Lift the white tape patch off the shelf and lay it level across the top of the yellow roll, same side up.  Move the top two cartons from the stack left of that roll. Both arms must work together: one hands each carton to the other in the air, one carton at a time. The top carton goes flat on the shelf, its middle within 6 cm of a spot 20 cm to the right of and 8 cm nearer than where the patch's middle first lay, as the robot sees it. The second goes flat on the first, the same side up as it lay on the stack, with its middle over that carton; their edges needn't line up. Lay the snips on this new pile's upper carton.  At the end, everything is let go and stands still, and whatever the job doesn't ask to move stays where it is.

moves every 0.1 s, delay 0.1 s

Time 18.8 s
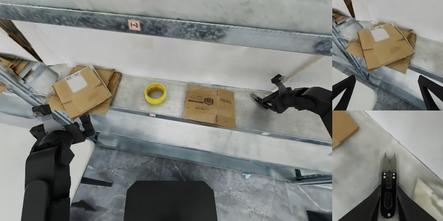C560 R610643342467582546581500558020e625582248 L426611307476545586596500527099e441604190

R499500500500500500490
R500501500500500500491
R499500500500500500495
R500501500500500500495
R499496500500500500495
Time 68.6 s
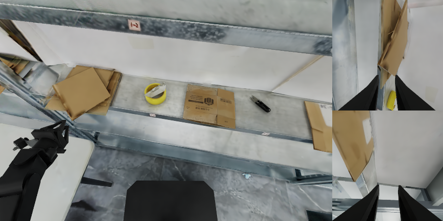C560 R673622270545500589500400500029e639559200 L408631311500541591501409541025e415594192

hold
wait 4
R494500501500499500500 L499505504504500500500
R488499502500498500500 L499510507508500500500
R476499504500495500500 L498521510509499498500
R465499506500493501500 L498526513509499498500
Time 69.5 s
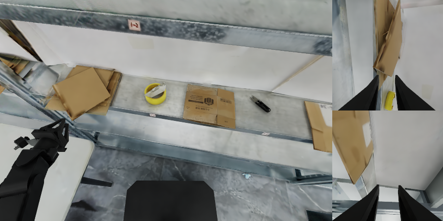C560 R669621271542499591498400500029e640558200 L407631313500529596501404529025e417596193

R474501503500495502500 L500523510505500499500
R473500503500495502500 L502517508
R469499505500494500500 L503509508
R462499506500492501500 L504505512500501499500
R463499505500493502500 L504502514
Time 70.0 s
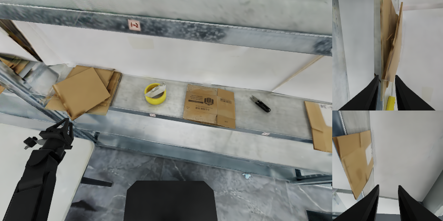C560 R653620274531499595498400500029e640557200 L406636318499525597500403525025e420600199

R462499505500493502500 L504503513
R462499505500492502500 L504504512
R463499505500493502500 L503504510
R462500504499493501500 L503503508
R462500504500494502500 L503503507
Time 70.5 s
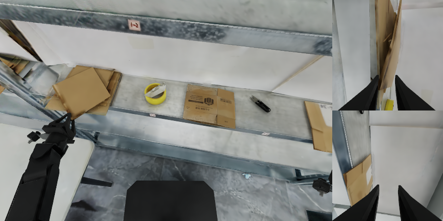C560 R635619278516500599497400501029e640557199 L406636322499524597500403524025e420601203

R463499504500494503500e493508491 L503502505
R461499504500494503500 L503502504
R461498503502495503500 L502502502
R462498504501495503505 L502502502500501501475
R462499505501495503505 L502502502500501500475
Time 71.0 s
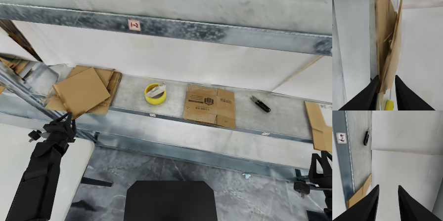C560 R617618280503502600496400502031e639558197 L406637323499524597500403524013e420601204

R460496507502494503500 L503502502500501500488
R459498507501495503500 L502505501499501500491
R459497508501495504500 L502505499498501500492
R459496508502494504500 L501505498498500500492
R459496508502494503500 L501502498500500499492
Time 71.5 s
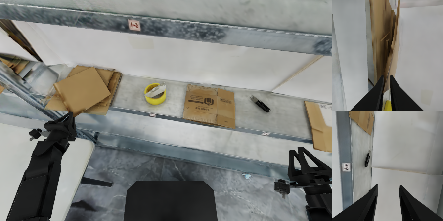C560 R599616283490502600496400501033e637562197 L407635324500523597500403523010e420602204

R459497508501494503500 L501499498503501500492
R459496508501494504500 L500497498504500500492
R458495509501493504500 L499493498505500500492
R458495508501493503500 L499489497507500500493
R461494508502494503500 L499489496507499499493
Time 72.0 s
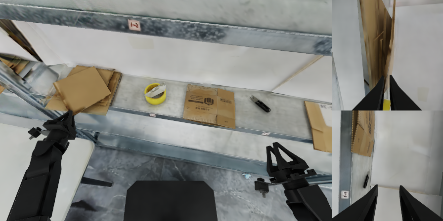C560 R583616286478503598496400502033e635566199 L407632325501516599502401516007e420602205

R473495506502497504500 L498494496504498499494
R477496506501498504500 L497490494505498499495
R478498505500497502500 L496484494506498500495
R476496505502497503500 L496482494506498500495
R480496505502498503500e490514499 L497481496507499500495
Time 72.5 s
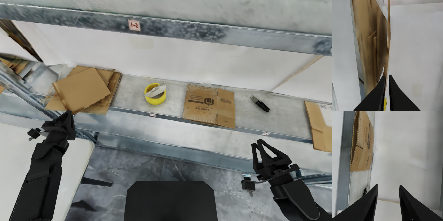C560 R572615288471503596496400502033e633570201 L408630323501511599501401511006e421602203

R483499505501499503500 L496480497507499500495e509503495
R488498504 L496482498506498500495e509503496
R489497505501500502500 L496482498506497500495
R488498504501499502500 L498481498506499500495
R486497504501499503500 L497480498506499501495
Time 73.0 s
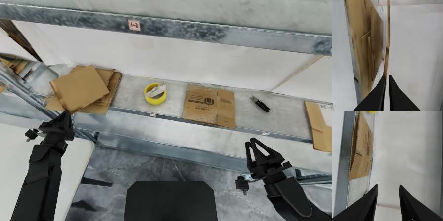C560 R567614289468502595496400501033e631573201 L408627322502506600500400506006e423602202

R487498504501499503500 L496480497506498501495
R488497503501499503500 L497482498505498501495
R492498503 L497485498504499500495
R493498503 L497487499504499500495
R494499503 L496487499504498500495
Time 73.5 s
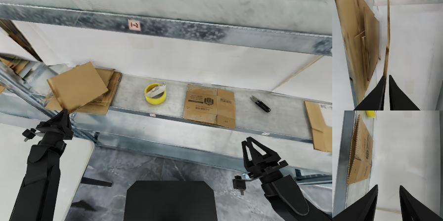C560 R565614289466502594497400501033e631574201 L408625322502503600500400503006e423602201

R494499502 L496489499504498501495
R494499502 L496488499504498501495
R494499502 L498492499
R496499502 L499495500
R498500501
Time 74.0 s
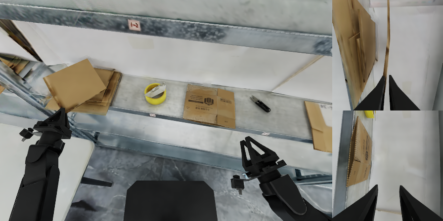C560 R564614289467501594499400501033e630575201 L407622322500500600500400500006e424602201

R499500501
hold
hold
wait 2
R495501502 L507499498
R490501505 L514499497
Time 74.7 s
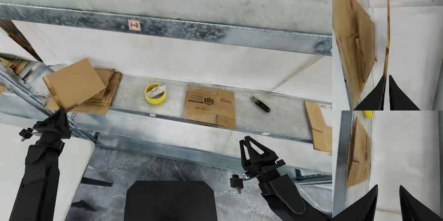C560 R563614290467501594499400501033e629577202 L407621321500500600500400500006e425603200

R481499509500498500500 L528497494
R476497511500497501500 L537496493
R479496510501497501500 L538496494500501499495
R478497510501497501500 L538495494
R476499511500497500500 L539493494
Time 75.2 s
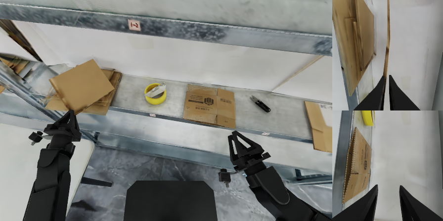C560 R553615294463502593498400502033e625583205 L420620318497500600501400500006e433604195

R476497512501497501500 L540493493
R475496511501497501500 L541495493500501499495
R475499511501497500500 L541494493e528503490
R476498511 L541494493e528502491
R476500512500498501500 L540493493501500498495
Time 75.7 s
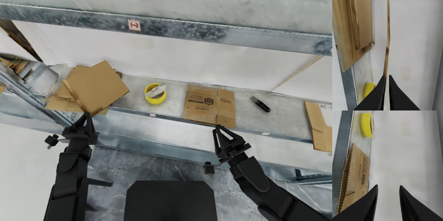C560 R541613300458500591499400500033e618590211 L437618314497500600500400500006e443605190

R476501512499497500500 L539494493
R477501511500497500500 L540494493
R478501511501497500500 L540495493500501499495
R476504512499497499500 L540494493e506497493
R478505512 L539494493501500499495e501497494
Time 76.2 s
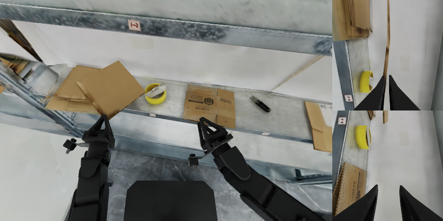C560 R530613305454500589500400500033e612596217 L452616311494500600500400500006e454604187

R477502512500498500500 L542494492
R476504512500497500500 L540494492
R479504512 L537495493e504499497
R481504516500498499500 L537495494e496500500
R481505517 L535495494500503500495
